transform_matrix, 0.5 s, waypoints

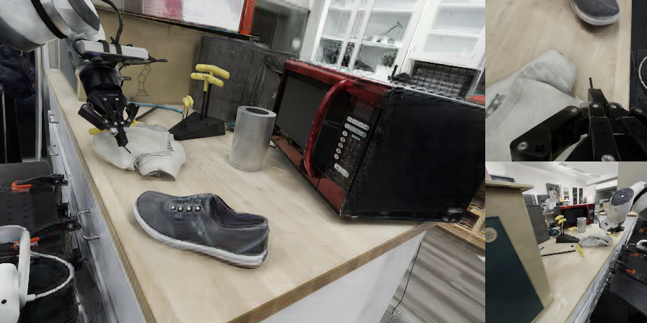R 317 -57 72, 13 -72 -69, -98 -20 2, 2. Camera 144 -657 307, 61 70 -38, 79 -59 18
matrix: 0.149 -0.980 0.134 0.317 -0.669 -0.200 -0.716 -0.057 0.728 0.017 -0.685 0.072; gripper: 0.002

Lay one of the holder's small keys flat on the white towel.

matrix: 0.147 -0.976 0.160 0.331 -0.671 -0.218 -0.709 -0.053 0.727 -0.003 -0.687 0.068; gripper: 0.000
